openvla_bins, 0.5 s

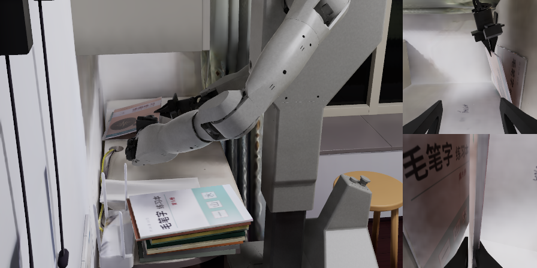R -175 -85 2324, -96 20 21, -27 -88 -40, 6. L -170 -31 2009, 12 -40 91, -2 92 40, 59. Camera 924, 0 -91 -40

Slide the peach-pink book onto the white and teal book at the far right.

123 129 127 128 137 107 249 128 128 128 128 128 128 169
